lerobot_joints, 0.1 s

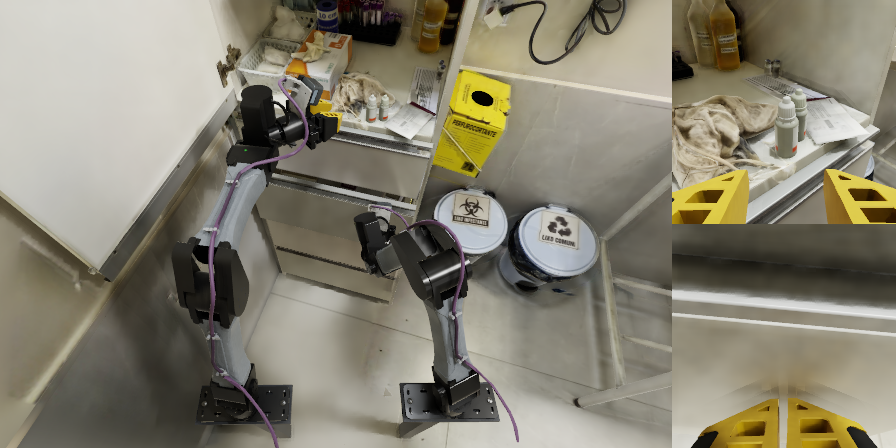R joints 24 124 56 32 33 17, 482 -115 -308, 84 -23 -49, -22 -97 7, 0. L joints -10 111 107 -3 46 4, 521 19 75, 56 -83 -8, -83 -56 1, 34. Camera -128 9 590, 56 1 -83, -1 -100 -2
{"right_j1.pos": 24.1, "right_j2.pos": 123.9, "right_j3.pos": 56.0, "right_j4.pos": 32.0, "right_j5.pos": 33.3, "right_j6.pos": 16.9, "right_grip.pos": 0, "left_j1.pos": -9.5, "left_j2.pos": 110.7, "left_j3.pos": 107.3, "left_j4.pos": -2.9, "left_j5.pos": 46.3, "left_j6.pos": 3.7, "left_grip.pos": 37}

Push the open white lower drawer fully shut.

{"right_j1.pos": 21.8, "right_j2.pos": 126.6, "right_j3.pos": 61.4, "right_j4.pos": 37.6, "right_j5.pos": 31.5, "right_j6.pos": 14.4, "right_grip.pos": 0, "left_j1.pos": -9.5, "left_j2.pos": 110.7, "left_j3.pos": 107.3, "left_j4.pos": -2.9, "left_j5.pos": 46.3, "left_j6.pos": 3.7, "left_grip.pos": 37}
